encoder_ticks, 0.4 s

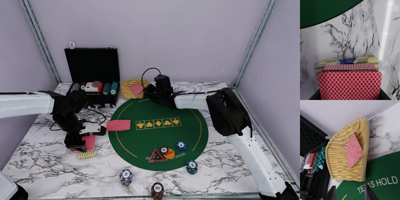R joints 37 146 112 10 3 49, 565 7 76, 77 50 -40, 11 -72 -68, 35. L joints -24 92 56 -49 10 60, 249 260 42, 2 -18 -98, -99 -10 0, 62. Camera -160 -6 637, 76 0 -65, 0 -100 1
2466,3709,3317,2166,2087,2610,35,1778,3097,2688,1487,2161,2734,62

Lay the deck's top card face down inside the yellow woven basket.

2465,3707,3319,2163,2083,2608,36,1779,3099,2673,1493,2160,2728,57
